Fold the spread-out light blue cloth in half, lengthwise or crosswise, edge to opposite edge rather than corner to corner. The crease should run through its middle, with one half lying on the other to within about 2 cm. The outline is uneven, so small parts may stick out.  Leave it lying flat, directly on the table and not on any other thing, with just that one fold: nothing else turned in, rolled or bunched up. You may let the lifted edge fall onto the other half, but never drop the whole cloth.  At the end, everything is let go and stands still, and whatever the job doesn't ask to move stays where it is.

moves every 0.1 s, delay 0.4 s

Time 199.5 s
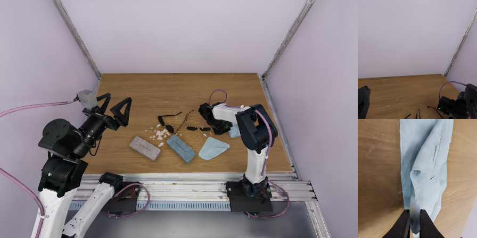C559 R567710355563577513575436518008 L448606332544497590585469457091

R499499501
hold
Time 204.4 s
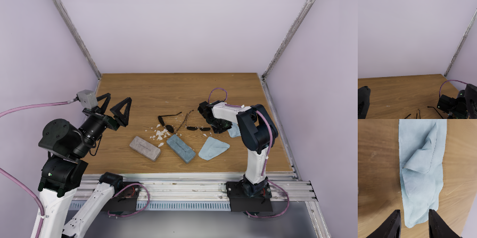C559 R564706356559579515578439516034 L448606332544497590585469457091

R516465491483495535500
R510478489483492532500
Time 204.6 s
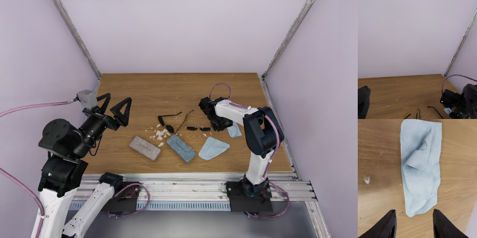C559 R562698357548587516585450516035 L448606332544497590585469457091

R500491487486491525500
R495498488488492519500
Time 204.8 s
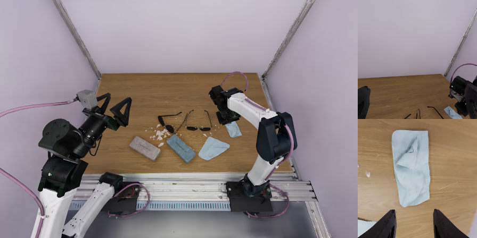C559 R567687359532594514593466514035 L448606332544497590585469457091

R491504489491493512500
R492505493493495508500
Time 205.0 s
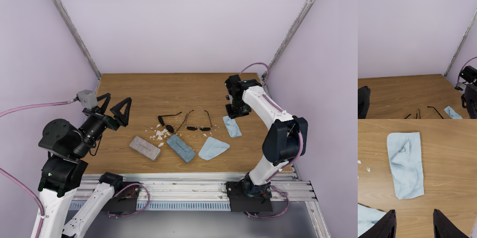C559 R572681360517598509597482514035 L448606332544497590585469457091

R494507496494497505500
R496507497495498503500
